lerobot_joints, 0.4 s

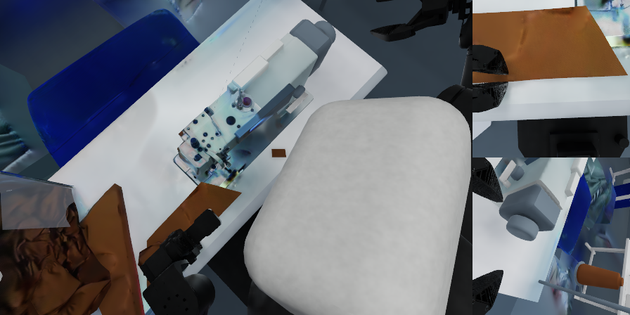R joints 19 -22 -66 -110 4 28 96, 272 -550 239, 71 40 -58, 49 -87 0, 92. L joints 12 47 -40 -136 -58 54 -82, 206 184 20, -1 -14 -99, -100 6 0, 9. Camera 161 56 872, 15 -15 -98, -71 -70 0
{"right_j1.pos": 18.9, "right_j2.pos": -22.5, "right_j3.pos": -66.1, "right_j4.pos": -109.7, "right_j5.pos": 3.8, "right_j6.pos": 28.0, "right_j7.pos": 96.2, "right_grip.pos": 100, "left_j1.pos": 11.5, "left_j2.pos": 47.0, "left_j3.pos": -40.1, "left_j4.pos": -136.2, "left_j5.pos": -58.4, "left_j6.pos": 54.2, "left_j7.pos": -82.0, "left_grip.pos": 9}

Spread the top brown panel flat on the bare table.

{"right_j1.pos": 18.9, "right_j2.pos": -22.5, "right_j3.pos": -66.1, "right_j4.pos": -109.7, "right_j5.pos": 3.8, "right_j6.pos": 28.0, "right_j7.pos": 96.2, "right_grip.pos": 100, "left_j1.pos": 11.2, "left_j2.pos": 47.0, "left_j3.pos": -40.4, "left_j4.pos": -136.2, "left_j5.pos": -58.7, "left_j6.pos": 54.2, "left_j7.pos": -82.2, "left_grip.pos": 0}
